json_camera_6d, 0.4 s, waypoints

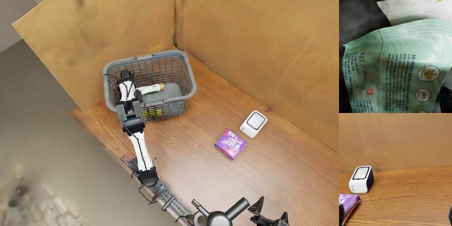R 414 375 865, 54 -74 39, 83 55 -11, 101. L -219 -64 1276, -7 31 95, 97 -21 15, 79. Camera 1150, -2 -45 -89
{"right": {"position": [0.414, 0.375, 0.865], "rotation": [0.130, -0.382, -0.915, 0.830, 0.547, -0.111], "gripper": 0.101}, "left": {"position": [-0.219, -0.064, 1.276], "rotation": [-0.249, -0.925, 0.287, 0.966, -0.215, 0.145], "gripper": 0.079}}

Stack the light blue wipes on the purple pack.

{"right": {"position": [0.414, 0.374, 0.865], "rotation": [0.129, -0.382, -0.915, 0.830, 0.546, -0.111], "gripper": 0.101}, "left": {"position": [-0.222, -0.057, 1.279], "rotation": [-0.250, -0.920, 0.303, 0.964, -0.209, 0.163], "gripper": 0.069}}
